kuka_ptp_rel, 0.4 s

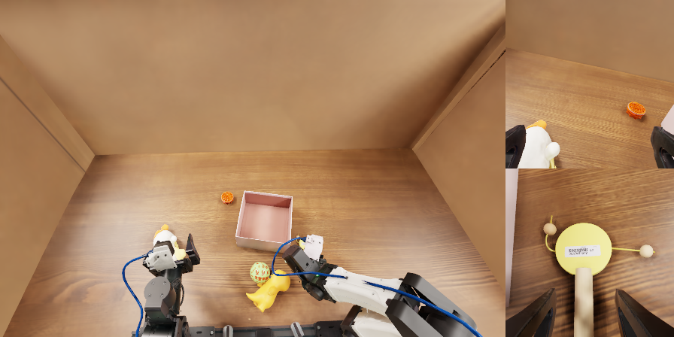R joints 42 77 19 -7 34 50, 236 -161 23, 63 -17 -76, -27 -96 -1, 47. L joints -1 0 4 -10 -8 -9, 237 266 184, 99 11 -12, 13 -98 14, 95. Camera -41 42 873, 62 -2 -78, -4 -100 0

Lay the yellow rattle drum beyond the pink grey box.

R: PTP_REL {A1 -0.11, A2 0.69, A3 -0.13, A4 0.96, A5 0.08, A6 -0.34}
R: GRIP(42.2)
